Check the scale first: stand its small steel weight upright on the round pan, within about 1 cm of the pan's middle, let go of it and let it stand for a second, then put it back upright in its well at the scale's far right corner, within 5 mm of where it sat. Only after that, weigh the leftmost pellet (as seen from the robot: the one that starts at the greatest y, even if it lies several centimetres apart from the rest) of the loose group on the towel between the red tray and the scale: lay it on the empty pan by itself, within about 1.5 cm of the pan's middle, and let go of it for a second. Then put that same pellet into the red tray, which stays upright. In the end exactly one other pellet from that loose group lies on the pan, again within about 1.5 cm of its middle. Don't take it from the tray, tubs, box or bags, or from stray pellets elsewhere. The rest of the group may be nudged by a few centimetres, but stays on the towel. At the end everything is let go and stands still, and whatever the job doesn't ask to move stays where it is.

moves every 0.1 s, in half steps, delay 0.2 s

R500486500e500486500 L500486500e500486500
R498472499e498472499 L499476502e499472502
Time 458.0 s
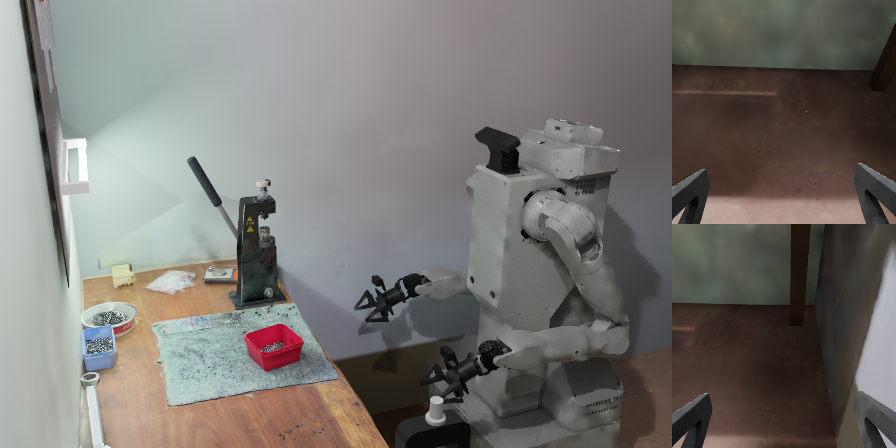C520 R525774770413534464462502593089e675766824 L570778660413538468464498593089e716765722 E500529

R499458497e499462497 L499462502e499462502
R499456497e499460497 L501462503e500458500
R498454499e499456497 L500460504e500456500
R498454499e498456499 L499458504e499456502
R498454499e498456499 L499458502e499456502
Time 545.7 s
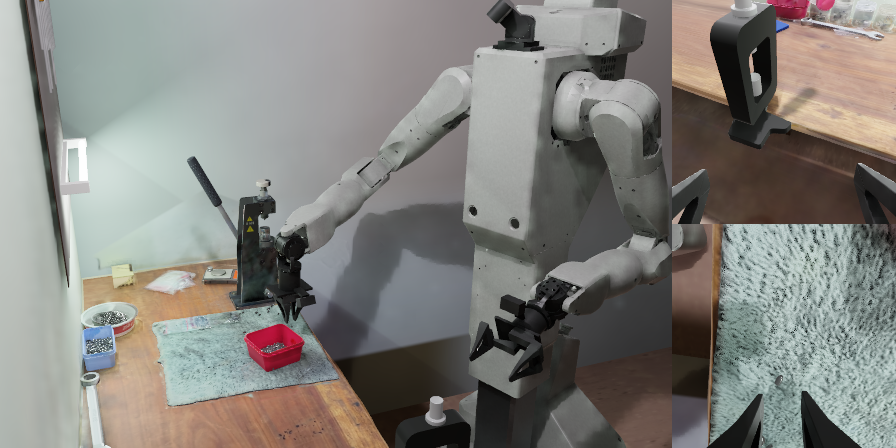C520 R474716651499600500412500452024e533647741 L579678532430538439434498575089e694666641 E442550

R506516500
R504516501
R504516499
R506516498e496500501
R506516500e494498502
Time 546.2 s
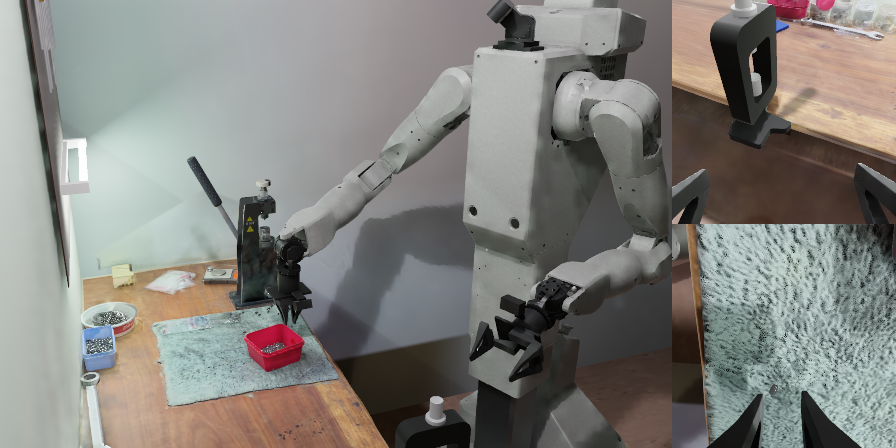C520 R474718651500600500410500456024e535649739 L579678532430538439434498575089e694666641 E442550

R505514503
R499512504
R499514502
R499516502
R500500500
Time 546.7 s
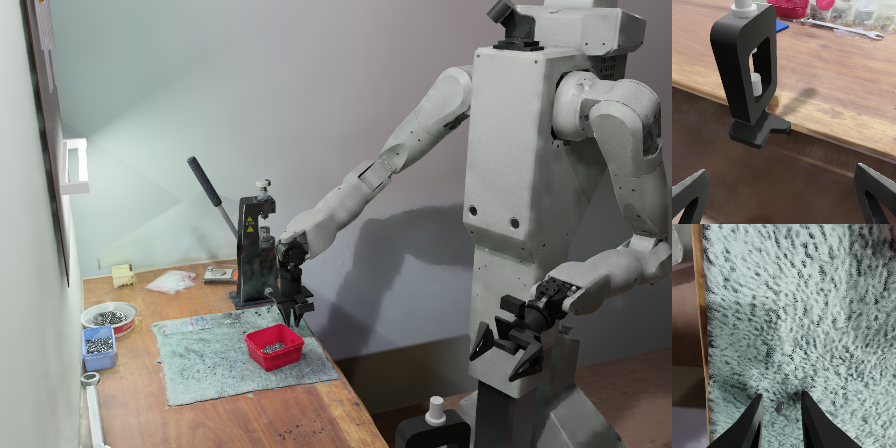C520 R475720650501600499410501456024e534649739 L579678532430538439434498575089e694666641 E442550

R500500500500500500500
hold
R504506499
R502506499
R502506499
R502506499
R502506499
R501504502
R501504502
R501506502
R500504500
hold
R500504500
R500504500
hold
R501504502
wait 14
R499502498500500500495
R499502498500500500495
R498502501500500500492
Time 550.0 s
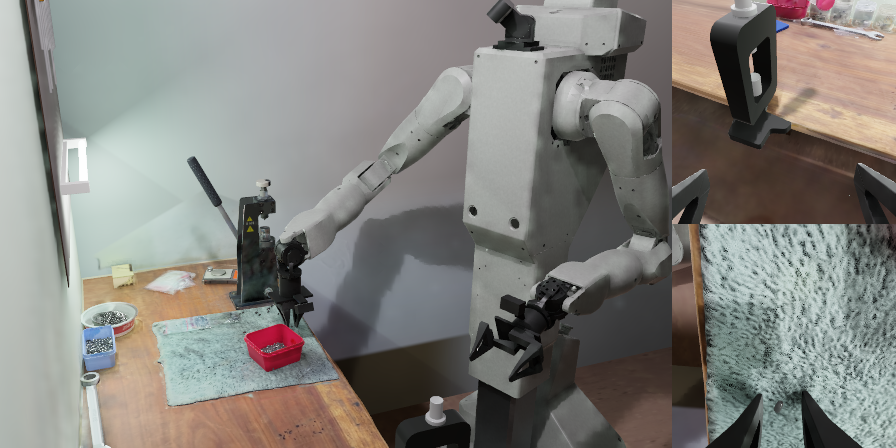C520 R475720650501600499410501456023e534649739 L579678532430538439434498575089e694666641 E442550

R498504501500500500492
R500504500500500500493
R498504499501500502495
R496504499501500502495
R496504499499500502495
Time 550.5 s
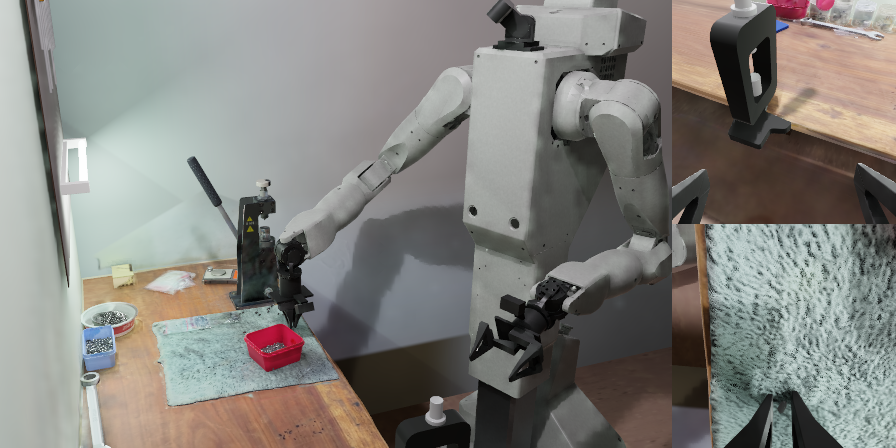C520 R476720650503600499410502456011e534648739 L579678532430538439434498575089e694666641 E442550

R494504500499500502495
R496504499
hold
hold
R501504502500500500506
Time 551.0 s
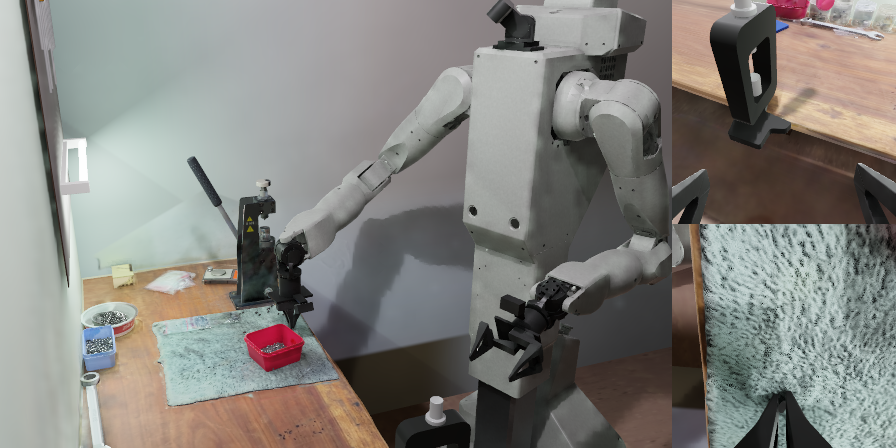C520 R475720650501600499410501456005e534648739 L579678532430538439434498575089e694666641 E442550

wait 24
R500486500500498500500
R500472500502494499500
R509450508501488498500
R515432516501484498500
R537442550504480499500
R561464582505478496500e497424599
R578490611507474494500e509410616
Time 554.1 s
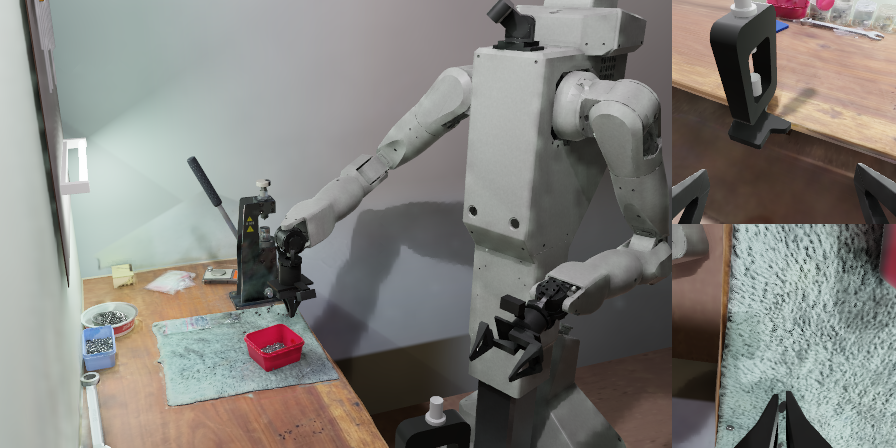C520 R475710651500600498414499449005e532643744 L579678532430538439434498575089e694666641 E442550

R569496609509476493500e513414602
R549492592505480496500e511424582
R543494585505482496500e508426573
R538498574505486494500e508436558
R536502573505488494500e509440552
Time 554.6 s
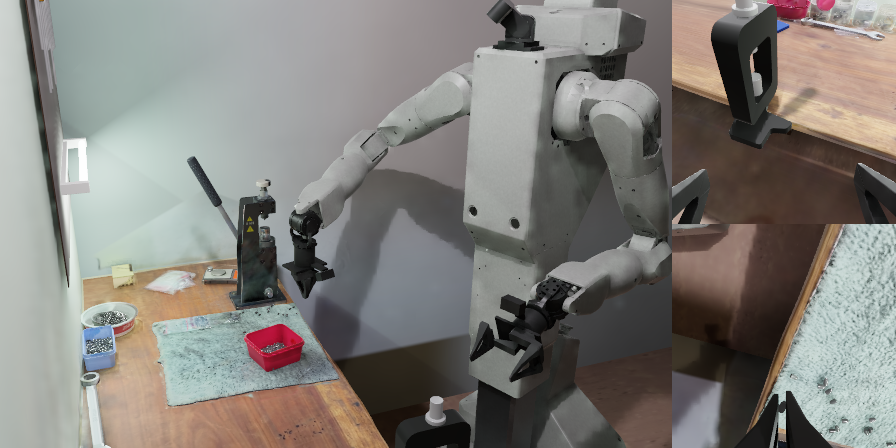C520 R484706668500600500422500437005e533629762 L579678532430538439434498575089e694666642 E442550

R531502566505490494500
R526504563505496496500
R522504556
R521506552503502497500
R522506548
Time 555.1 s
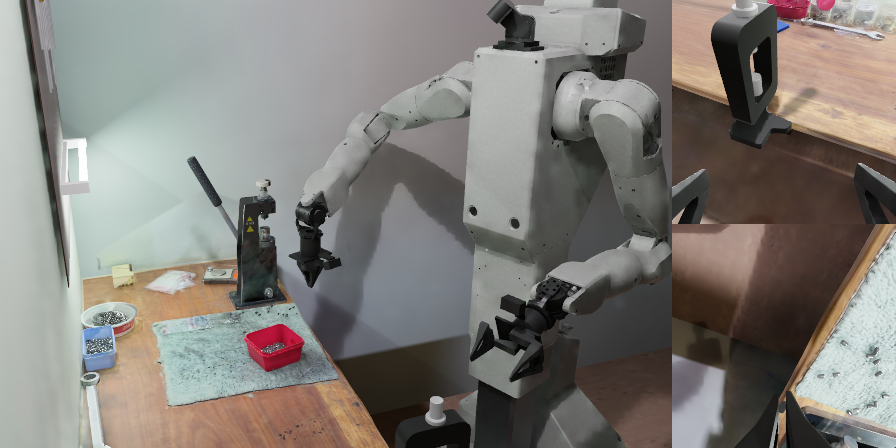C520 R487704682499600501426500433005e535616772 L579678532430538439434498575089e694666642 E442550

R517506572503506497500
R511506597503510497500
R496506624502514499500e599504548
R489510649500516500500e626522549
R488516668500518500500e641534543
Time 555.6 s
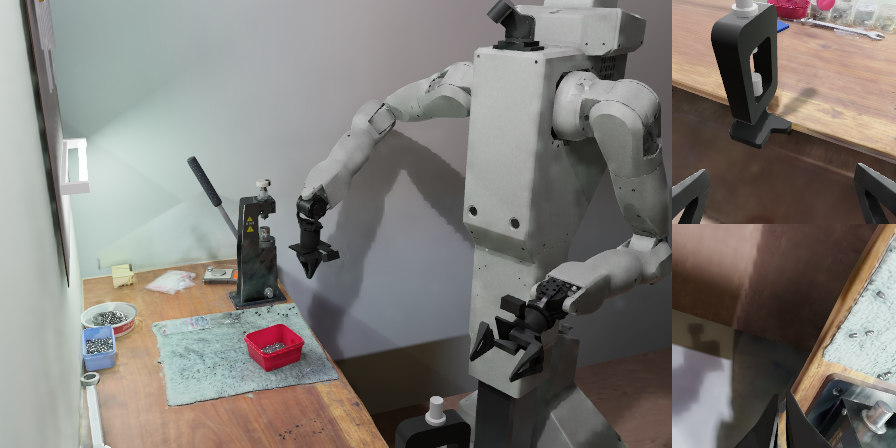C520 R485703693496600501424498435005e542611779 L579678532430538439434498575089e694666642 E442550

R489520678501520498500e634536532
R484518671502520499500e618536520
R477514660502520499500e600538509
R472512643500520500500e572538498
R470514619500518500500
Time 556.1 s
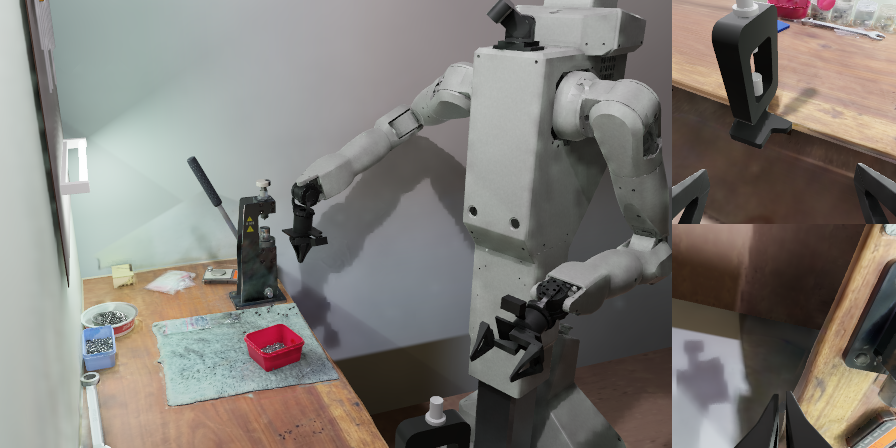C520 R476703724492600500418493443005e563616785 L579678532431538439434498575089e694666642 E442550

R455512596500514500500
R433502586500512500500e486544473
R406496565502516491500e442554457
R391498546499522484500e397546447
R371500523500524479500e356524440
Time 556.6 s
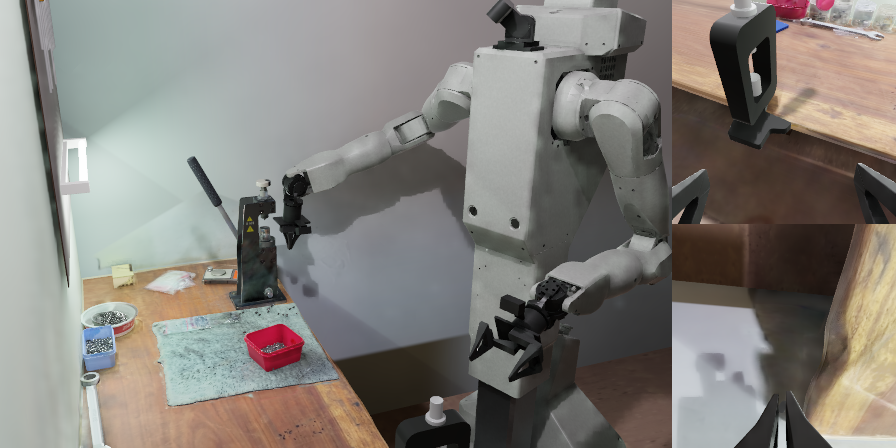C520 R467705753491600502411493454005e571620785 L579678532430538439434498575089e694666641 E442550

R351492512504526478500e323504428
R336482487504526478500e307492415
R328478473505528476500e292488394
R323478451503534480500e296492380
R314476433502540487500e300496362
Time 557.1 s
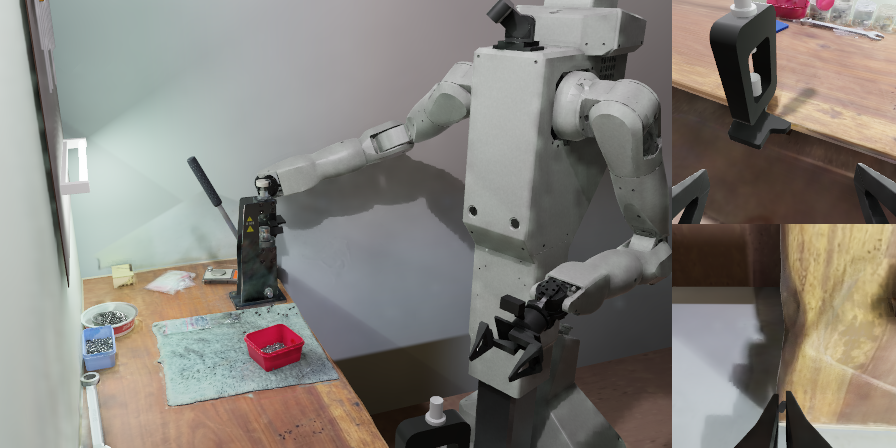C520 R449708757502600503406503465005e552627775 L579678532430538439434498575089e694666641 E442550

R315472408500544494500e316500362
R317468386498548501500e328504358
R322464375497550505500e344506364
R329462364496550509500e357508366
R345464366497548511500e374508374
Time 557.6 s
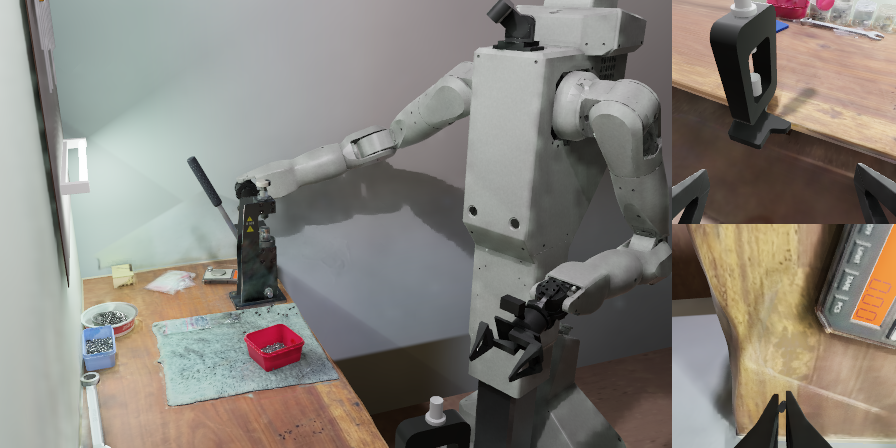C520 R438710751506600503404506473005e538629766 L579678532430538439434498575089e694666641 E442550

R358466368495544512500e389508382
R377476384497538511500e404508392
R396484399496532509500e418508405
R416496418498524507500e435510419
R436504437497518505500e449510433
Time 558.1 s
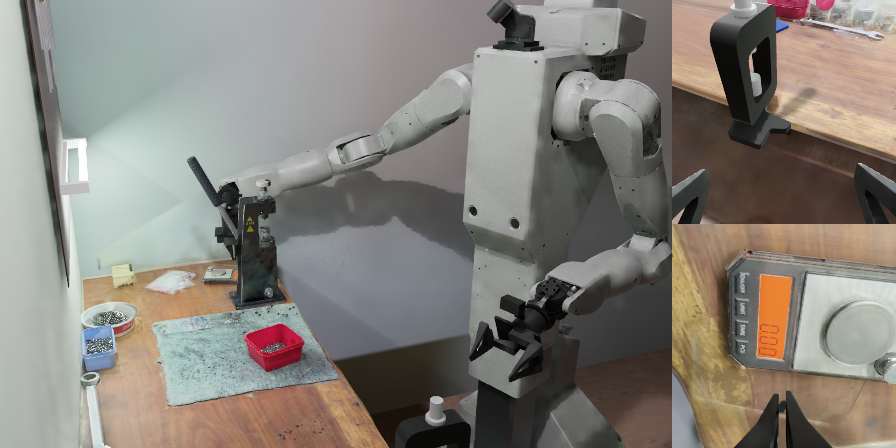C520 R423709739503600501401503488005e527631754 L579678532430538439434498575089e694666641 E442550

R459512453497512503500e466510447
R478516469498506501500e480510466
R495510483
R503502495
R506500498
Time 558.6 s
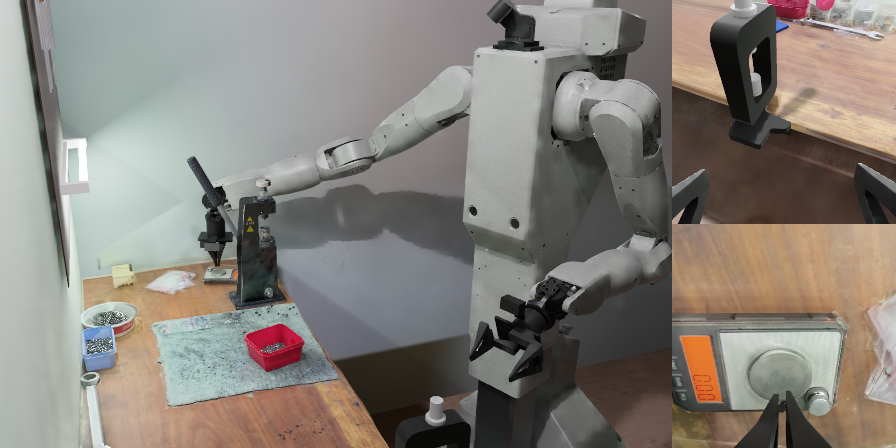C520 R413710730499600500400499497005e519632744 L579678532430538439434498575089e694666641 E442550

R504500499
R506502498
R505500496
R503500497
R504502499
R502504499
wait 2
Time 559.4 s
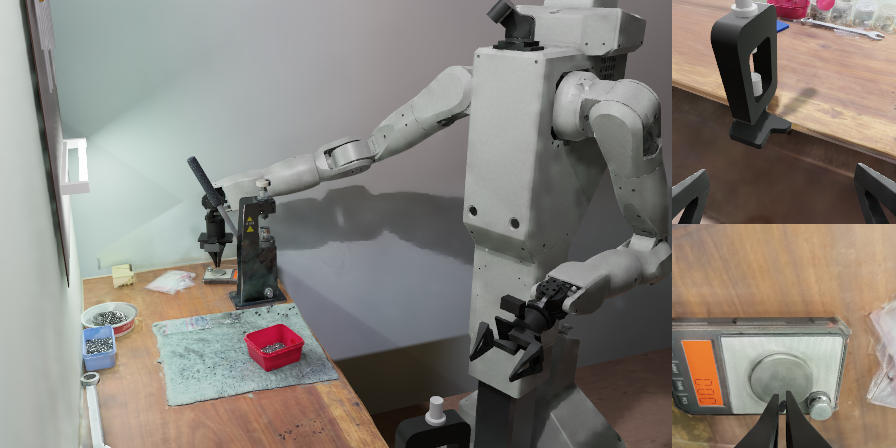C520 R413711730500600500400500497005e518632743 L579678532430538439434498575089e694666642 E442550

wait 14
R501510502
R501516502
R501518502
R499516498
R498514494
R499514496
R498510499
R498506499
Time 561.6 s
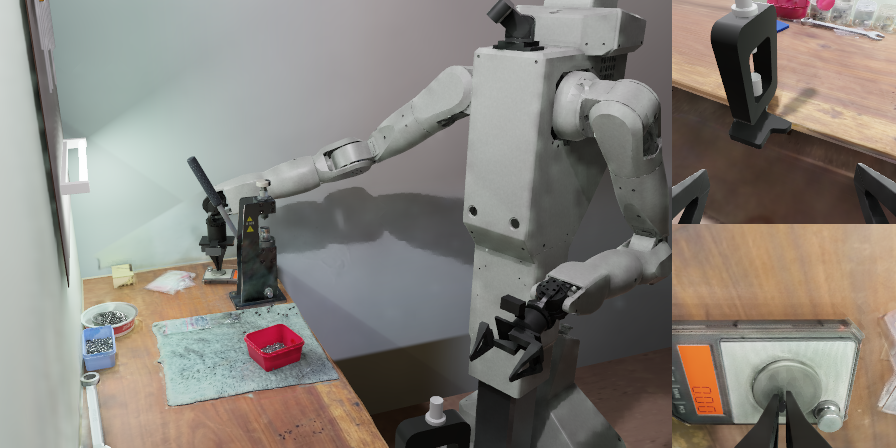C520 R414714730500600501400500498005e518633742 L579678532430538439434498575089e694666642 E442550

R498504499
hold
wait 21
R500502500500500500526
R500502500500500500526
R500502500500500500517
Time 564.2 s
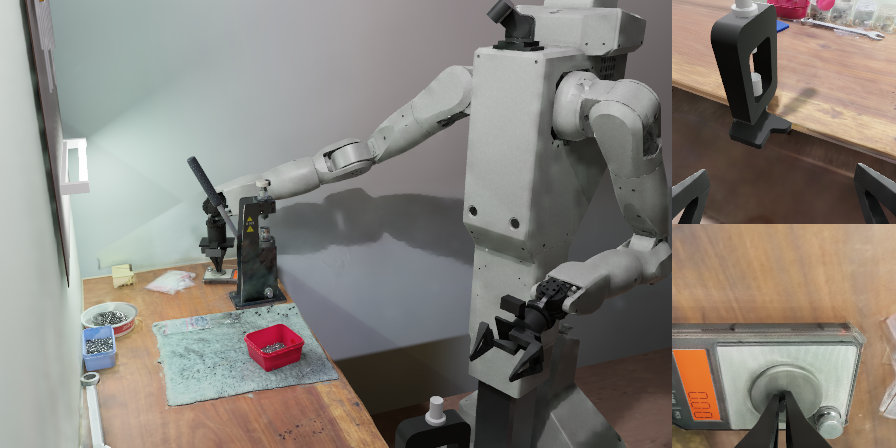C520 R414715730500600500400500498009e518633742 L579678532430538439434498575089e694666642 E442550

hold
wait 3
R500490500
R500476500
R499456504499500502500
R499442513
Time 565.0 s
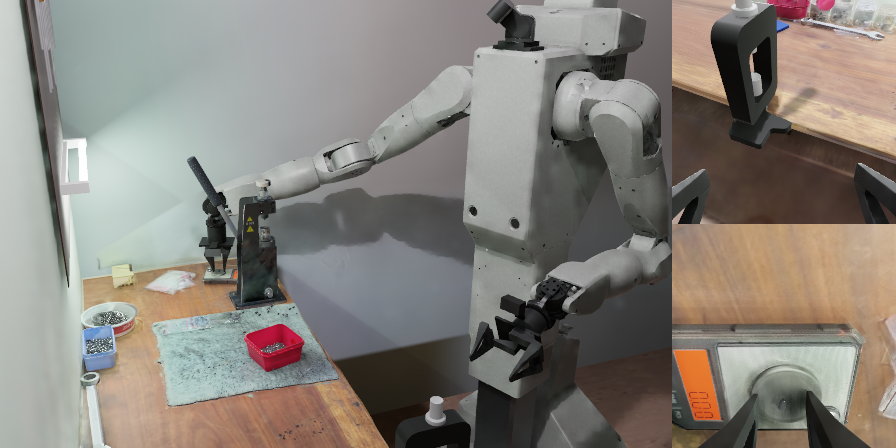C520 R414714729500600500400500497030e518633742 L579678532430538439434498575089e694666642 E442550

R500444529501502502500
R500450535
R502466537501500502500
R502480537
R504490528
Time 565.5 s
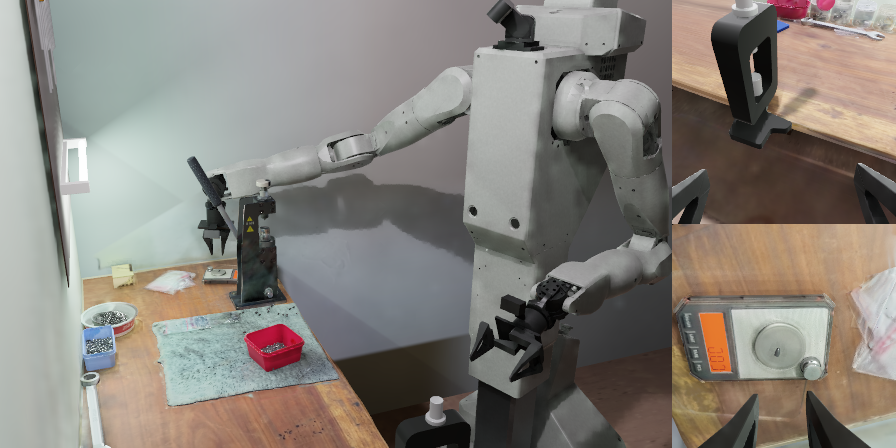C520 R413701733498600498400498498030e520629749 L579678532430538439434498575089e694666642 E442550

R503494518
R503500510
R501500504
hold
hold
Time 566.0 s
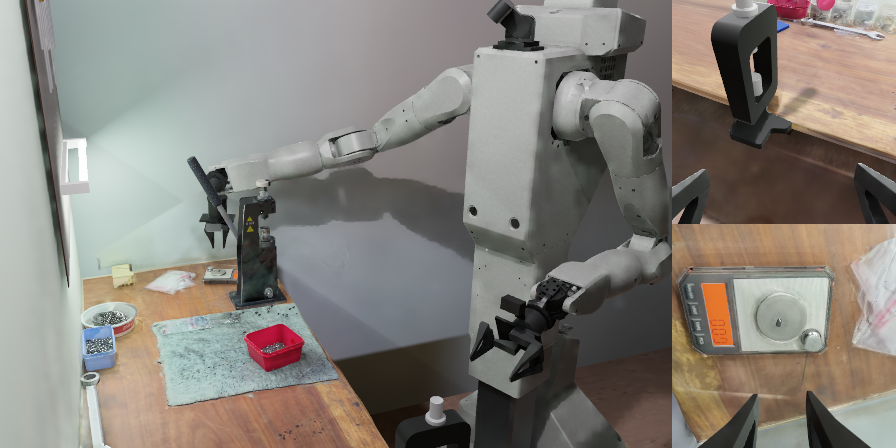C520 R413698738498600499400497498030e521626752 L579678532430538439434498575089e694666642 E442550

hold
hold
hold
hold
hold
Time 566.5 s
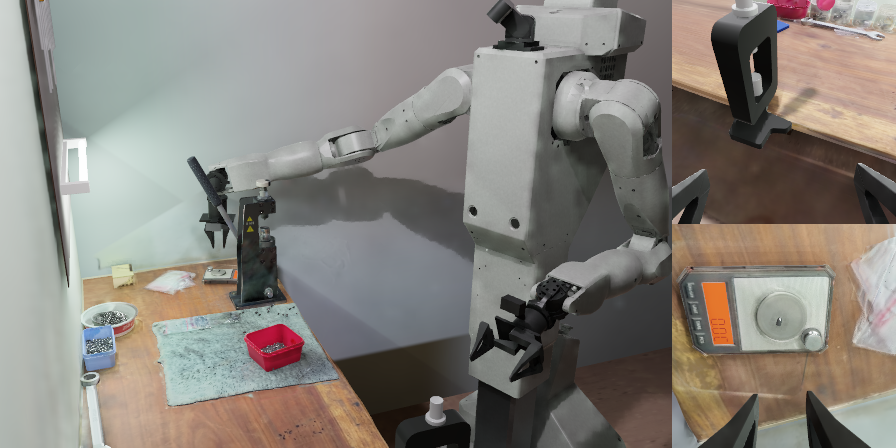C520 R413698738498600499400498498030e521626753 L579678532430538439434498575089e694666642 E442550

hold
hold
hold
hold
hold
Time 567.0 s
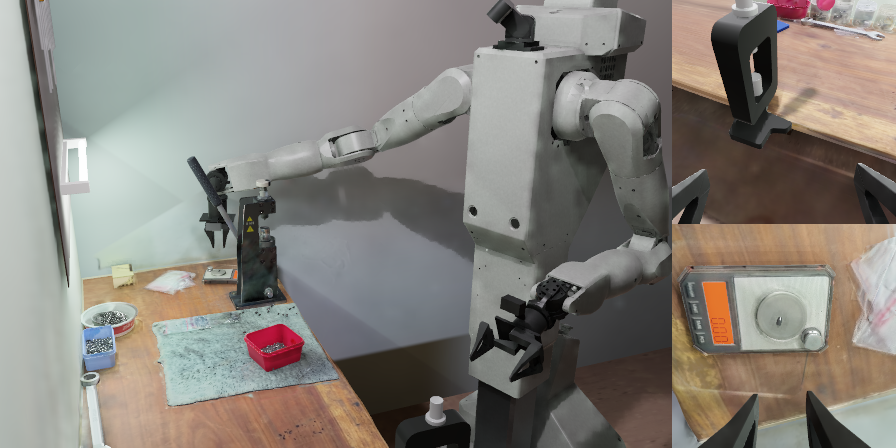C520 R413698738498600499400498498030e521626753 L579678532430538439434498575089e694666642 E442550

hold
hold
hold
hold
hold
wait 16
done
